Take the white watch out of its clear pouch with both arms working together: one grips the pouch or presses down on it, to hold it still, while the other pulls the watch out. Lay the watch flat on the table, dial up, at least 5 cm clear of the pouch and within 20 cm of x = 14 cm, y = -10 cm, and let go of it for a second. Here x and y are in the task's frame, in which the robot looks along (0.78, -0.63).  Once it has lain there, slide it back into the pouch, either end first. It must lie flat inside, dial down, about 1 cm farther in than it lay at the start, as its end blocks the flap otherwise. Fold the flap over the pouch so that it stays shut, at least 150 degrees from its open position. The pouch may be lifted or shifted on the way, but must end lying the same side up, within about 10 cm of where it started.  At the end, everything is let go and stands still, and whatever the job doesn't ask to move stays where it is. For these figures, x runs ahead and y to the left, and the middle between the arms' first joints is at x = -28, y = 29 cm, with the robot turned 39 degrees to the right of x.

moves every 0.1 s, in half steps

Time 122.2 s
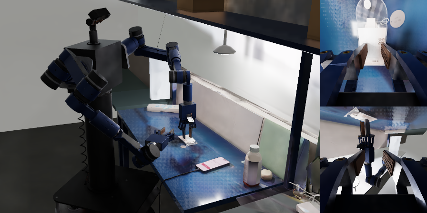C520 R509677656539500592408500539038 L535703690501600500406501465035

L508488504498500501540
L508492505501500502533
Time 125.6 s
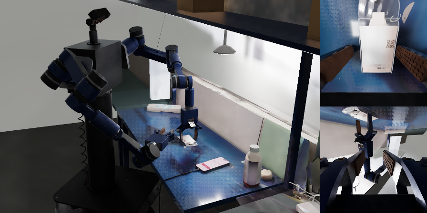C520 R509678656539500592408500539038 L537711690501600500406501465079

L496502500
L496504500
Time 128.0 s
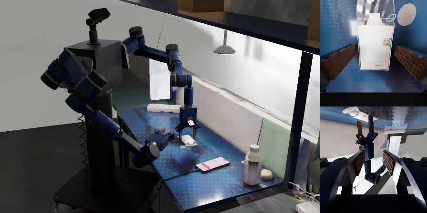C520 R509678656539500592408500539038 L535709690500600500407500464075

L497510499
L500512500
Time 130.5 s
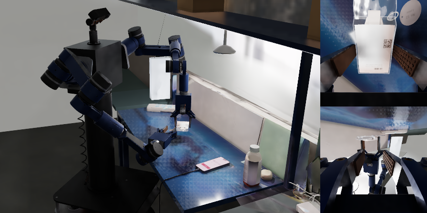C520 R513679665539500592408499539038 L528690692499600500402499518068

R513504536 L485464510500546500490
R507502525 L486468509498540501490
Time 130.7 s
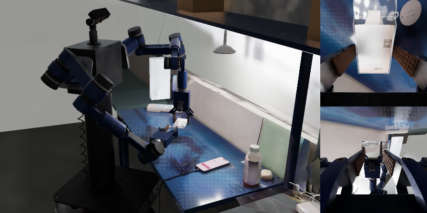C520 R514680669539500592408499539038 L527686694499600500406499535068

R504500511 L493484505498522501490
hold
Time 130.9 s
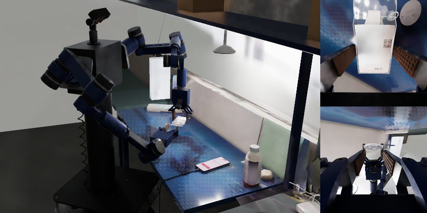C520 R515680670539499592408499539038 L526685694499600500408499540068

hold
hold
R507494506498502501500
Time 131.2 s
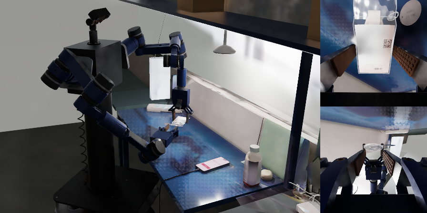C520 R515680670540500592408499540038 L526685694499600500408499540068

R513488512
R513484525
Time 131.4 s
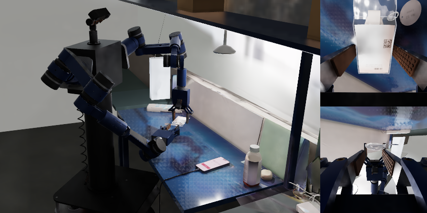C520 R517678671540501592408500540038 L526685694499600500408499540068

R515484535
R513492536
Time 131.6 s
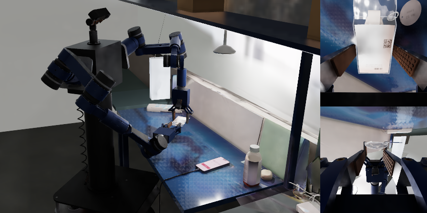C520 R519677675540501592408500540038 L526685694499600500408499540068

R513500534
R509508529
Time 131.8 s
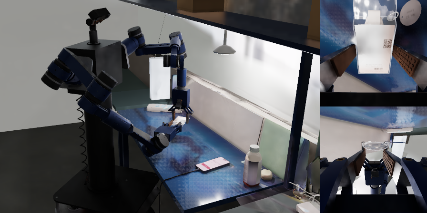C520 R520677679540500592408500540038 L526685694499600500408499540068

R508516521
R506516515
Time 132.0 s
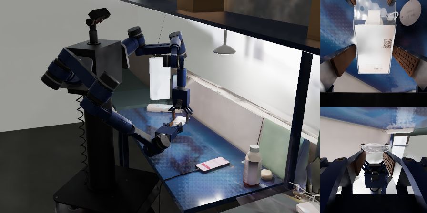C520 R521679680540500592408500540038 L526685694499600500408499540068

R504514511
R505506513
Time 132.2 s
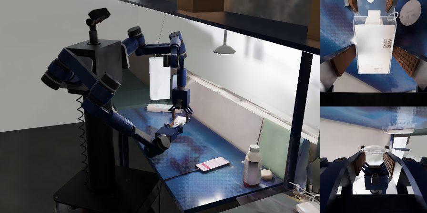C520 R521680682540500592408500540038 L526685694499600500408499540068

R507496519
R504496511501500502462
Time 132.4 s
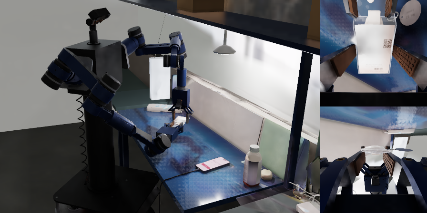C520 R522680683540501592408499540032 L526685694499600500408499540068

R501498502500500500462
R500500500500500500474
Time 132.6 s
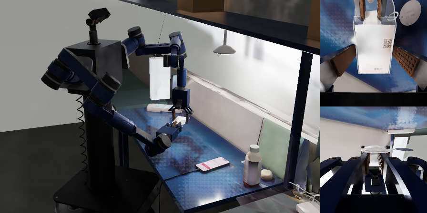C520 R522680683540501592408499540016 L526685694499600500408499540068

R501500502500500500485
R500500500500500500485
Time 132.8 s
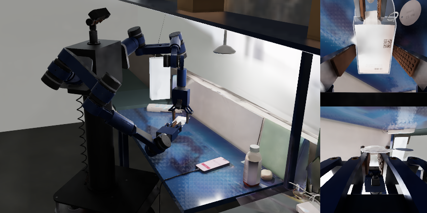C520 R522680683540501592408499540016 L526685694499600500408499540068

R500500500500500500485
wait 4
R491500482
R482500462
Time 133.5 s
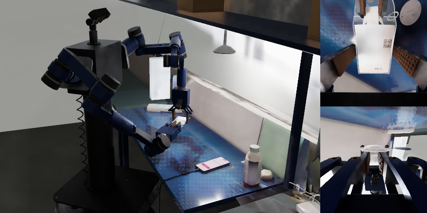C520 R521680681540500592408499540016 L526685694499600500408499540068

R476500447
R472500442
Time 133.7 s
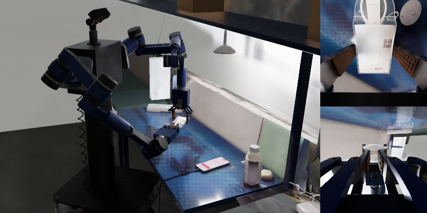C520 R519680677540500592408500540016 L526685694499600500408499540068

R473500438
R472500436
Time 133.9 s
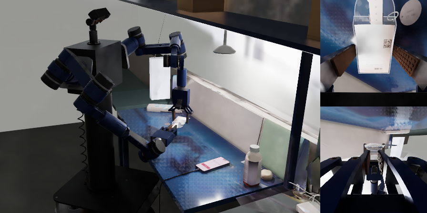C520 R515679668540500592408500540016 L526685694499600500408499540068

R469498428
R466494421
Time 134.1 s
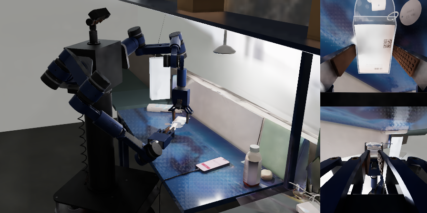C520 R511679661540500592408500540016 L526685694499600500408499540068

R479504437515504541490
R495514459532508580490
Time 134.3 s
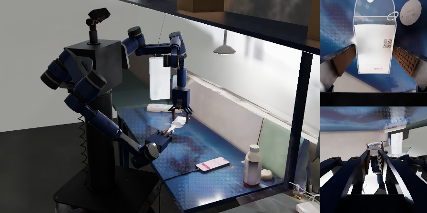C520 R509679655542501591412475541016 L526685694499600500408499540068

R506520476536512587490
R512528487538514590490
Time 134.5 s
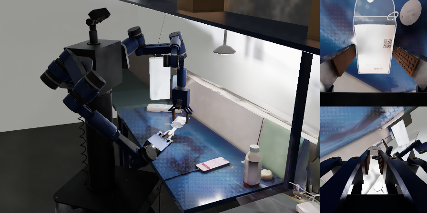C520 R511682652545504589430440538016 L526685694499600500408499540068

R512526491540514590490
R514524493542514589490
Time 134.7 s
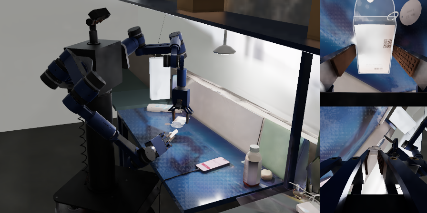C520 R512684651548506587459414529016 L526685694499600500408499540068

R514524493543516588490
R512524493545518588490
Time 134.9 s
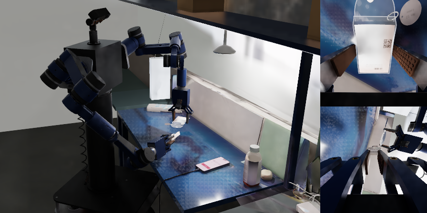C520 R514687650552509585494401514015 L526685694499600500408499540068

R512524493547518585490
R512524493548520584490
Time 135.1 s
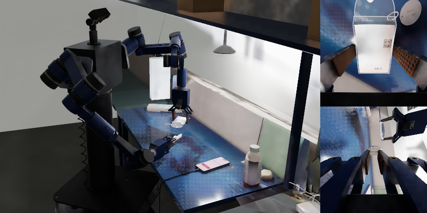C520 R516690649555511583528404494015 L526685694499600500408499540068

R512524493550522584490
R512524493552522583490
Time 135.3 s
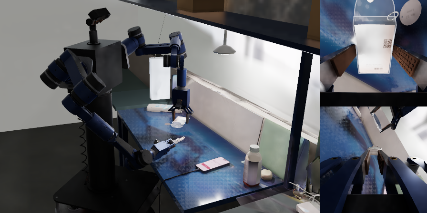C520 R518693648558513580556422472015 L526685694499600500408499540068

R514526493553522580490
R514528493553524579490
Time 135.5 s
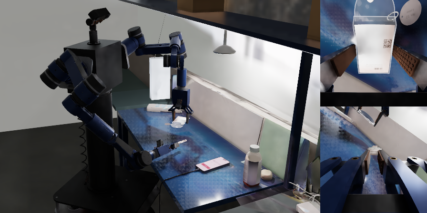C520 R519695648560514579570444457015 L526685694499600500408499540068

R514530493548524572490
R512528493545524564490
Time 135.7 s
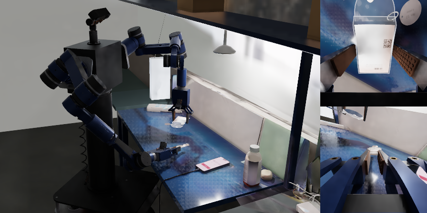C520 R521699646564518575577483439015 L526685694499600500408499540068

R508528499529514538490
R506528504512506515490
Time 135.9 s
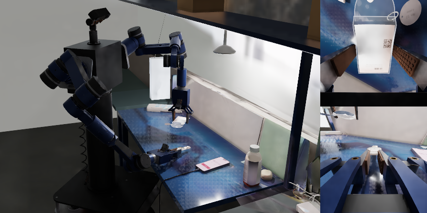C520 R522702646565519574576497435015 L526685694499600500408499540068

R504528505505504507490
R502528506
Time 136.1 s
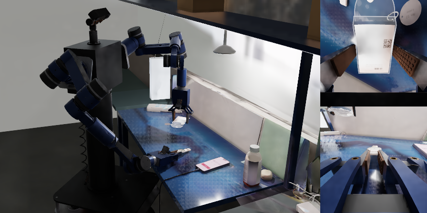C520 R523705647565519573575500434015 L526685694499600500408499540068

R501516504500500500521
R501504502500500500521
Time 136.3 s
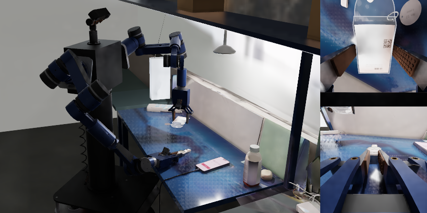C520 R523706647565519573575500434024 L526685694499600500408499540068

R500500500500500500518
hold
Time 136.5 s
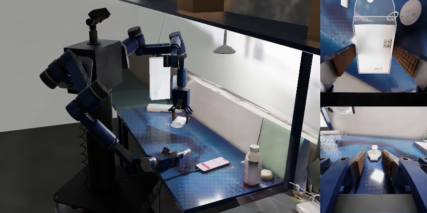C520 R523706647565519573575500434034 L526685694499600500408499540068

hold
hold
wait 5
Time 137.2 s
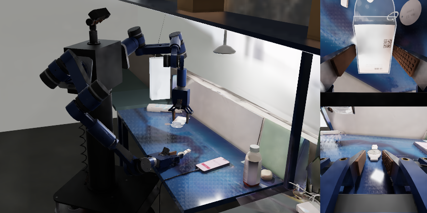C520 R523706647565519573575500434034 L526685694499600500408499540068

hold
hold
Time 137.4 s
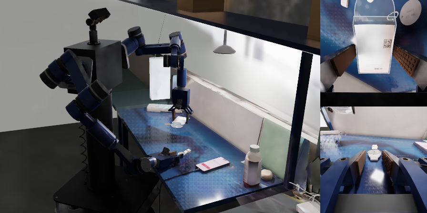C520 R523706647565519573575500434034 L526685694499600500408499540068

hold
hold
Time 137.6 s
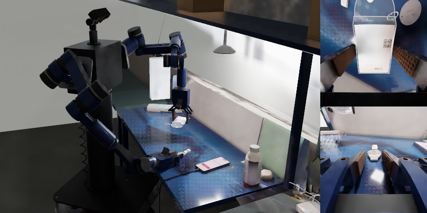C520 R523706647565519573575500434034 L526685694499600500408499540068

hold
hold
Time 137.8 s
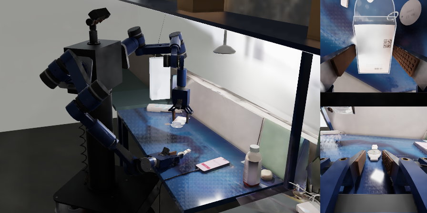C520 R523706647565519573575500434034 L526685694499600500408499540068

hold
hold
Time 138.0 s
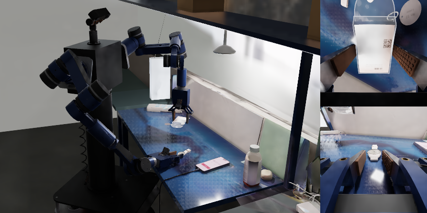C520 R523706647565519573575500434034 L526685694499600500408499540068

hold
hold
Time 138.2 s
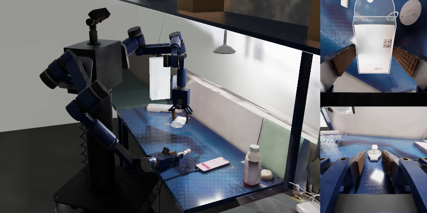C520 R523706647565519573575500434034 L526685694499600500408499540068

R500502500500504500500
R503502501500506500500
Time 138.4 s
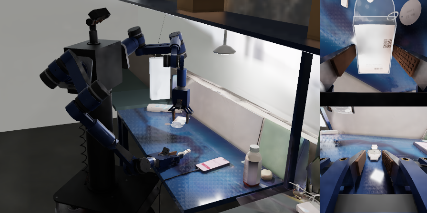C520 R523707647566519572574499432034 L526685694499600500408499540068

R501500502501504502465
R500500500500502500465
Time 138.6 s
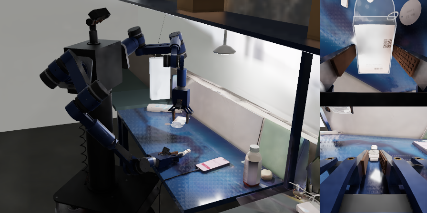C520 R523706647567519572573500432019 L526685694499600500408499540068

R500502500500500500477
R500502500500500500485
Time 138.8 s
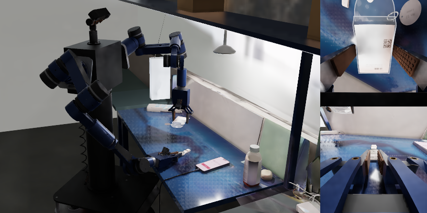C520 R523707647567519572573500432015 L526685694499600500408499540068

R500500500500502500485
R500500500500502500485
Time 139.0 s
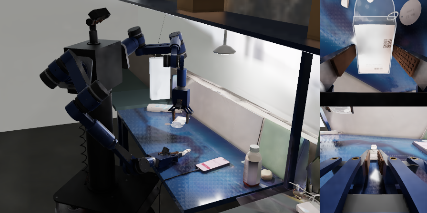C520 R523707647567519571573500431015 L526685694499600500408499540068

hold
hold
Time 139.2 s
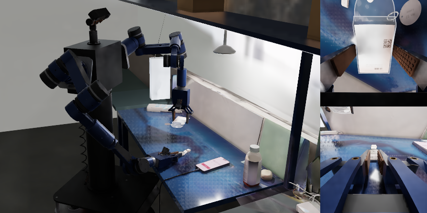C520 R523707647567519571573500431015 L526685694499600500408499540068

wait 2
R497482499496498495490
R496464495493498492490
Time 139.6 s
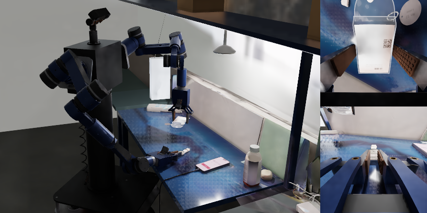C520 R522704647567519571573497432015 L526685694499600500408499540068

R498464494471492468490
R496470495450484446490
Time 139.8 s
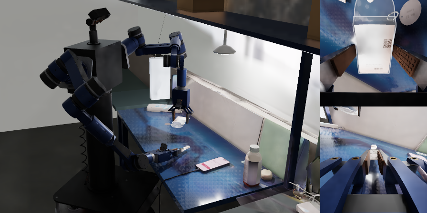C520 R522701646567519572574475438015 L526685694499600500408499540068

R493474498446480435490
R491474499443478427490
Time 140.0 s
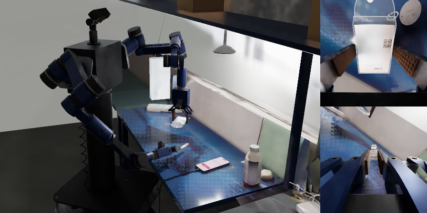C520 R521698647566517573567442453015 L526685694499600500408499540068

R490478502444478425490
R489480504445478422490
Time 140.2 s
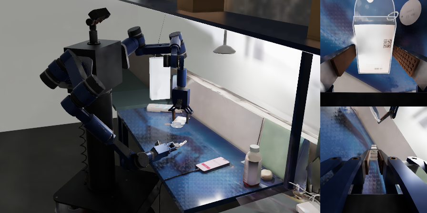C520 R520695647564513576548416474015 L526685694499600500408499540068

R489482504447478421490
R487482505449480421490
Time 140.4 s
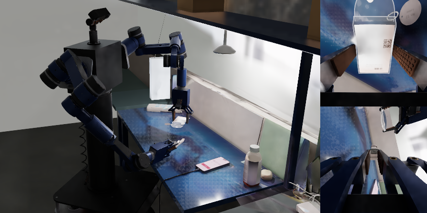C520 R518693648561510579520402497015 L526685694499600500408499540068

R487482505451482420490
R487482505453484419490
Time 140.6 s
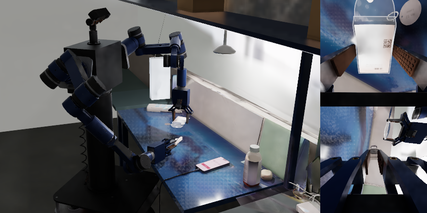C520 R516690648558506581487402517015 L526685694499600500408499540068

R489482504454486417490
R487482505456486416490
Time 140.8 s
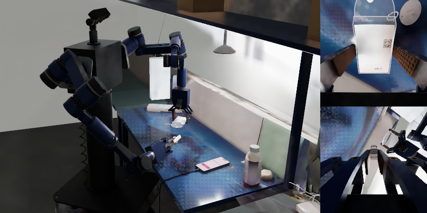C520 R514689649555502584454417532015 L526685694499600500408499540068

R487482505457488413490
R487480505459490413490
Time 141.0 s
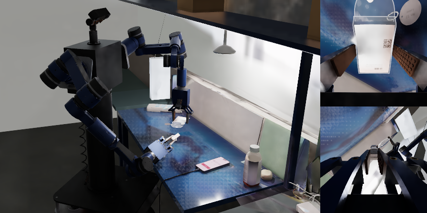C520 R513687649551498586428444541015 L526685694499600500408499540068

R485478506464492413490
R483476506468492414490
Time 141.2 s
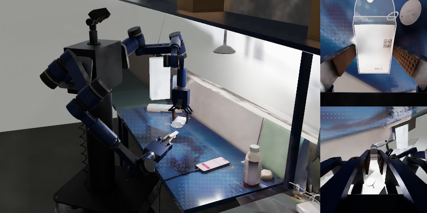C520 R511684650546493588413479544015 L526685694499600500408499540068

R490478525485490442490
R498478541500490470490
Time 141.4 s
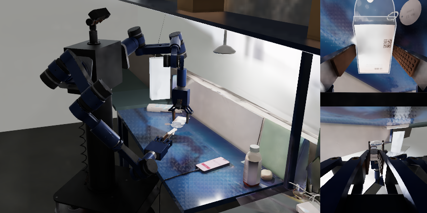C520 R510682653541489590409497541015 L526685694499600500408499540068

R508490544501494487490
R516500543
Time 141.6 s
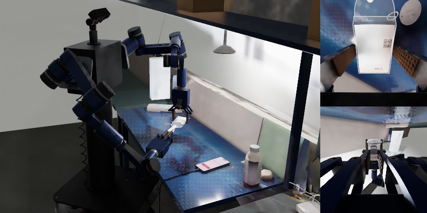C520 R511681658539487591408500540015 L526685694499600500408499540068

R509500524
R502498506
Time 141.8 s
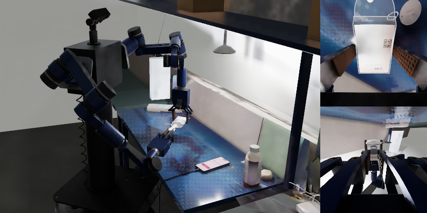C520 R511681660539487591408499539015 L526685694499600500408499540068

hold
hold
R507502519
